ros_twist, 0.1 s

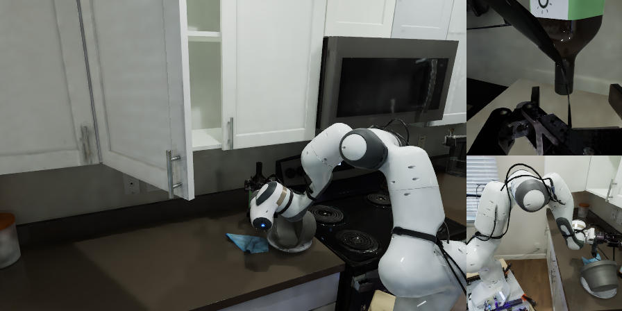R 683 -335 277, 54 -83 11, 84 54 0, 74. Camera 26 777 794, 56 -77 -30, -81 -59 0

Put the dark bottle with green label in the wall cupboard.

twist: {linear: {x: -0.004, y: -0.001, z: 0.004}, angular: {x: 0.00, y: 0.00, z: 0.00}}
gripper: {position: 0.074}
